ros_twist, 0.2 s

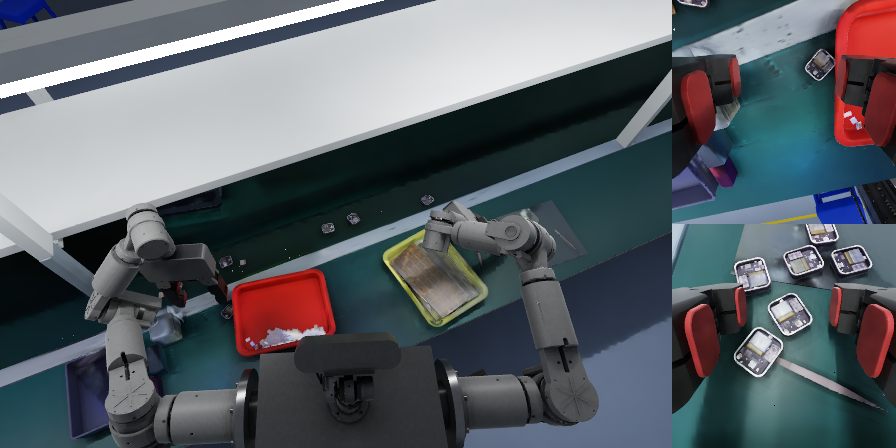R 601 -558 26, 26 -61 -75, -92 -39 1, 99. L 377 426 122, -3 0 -100, -2 -100 0, 106. Camera -115 13 1293, 53 -1 -85, -5 -100 -2

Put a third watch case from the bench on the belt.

right_twist: {linear: {x: -0.007, y: -0.002, z: -0.009}, angular: {x: 0.00, y: 0.03, z: 0.01}}
right_gripper: {position: 0.089}
left_twist: {linear: {x: 0.000, y: 0.000, z: 0.000}, angular: {x: 0.00, y: 0.00, z: 0.00}}
left_gripper: {position: 0.106}
